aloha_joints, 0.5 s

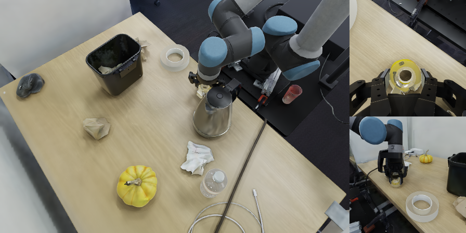R joints -202 -94 135 -123 -102 125, 340 -52 30, -21 -15 -97, -56 83 -1, 50. Camera 776 251 780, -30 -34 -89, -74 67 0
[-3.530, -1.635, 2.348, -2.144, -1.787, 2.179, 0.58]

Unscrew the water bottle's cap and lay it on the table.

[-3.532, -1.634, 2.346, -2.140, -1.786, 2.187, 0.74]
